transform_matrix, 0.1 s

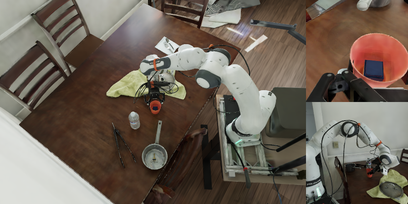R 533 -141 73, -14 81 -57, 98 18 2, 71. Camera 502 484 1363, 3 -46 -89, -100 -7 0
matrix: -0.118 0.983 -0.138 0.533 0.556 0.180 0.812 -0.141 0.823 0.019 -0.568 0.073; gripper: 0.071

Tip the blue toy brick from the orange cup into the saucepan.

matrix: -0.100 0.984 -0.150 0.529 0.545 0.180 0.819 -0.139 0.832 0.000 -0.554 0.107; gripper: 0.031
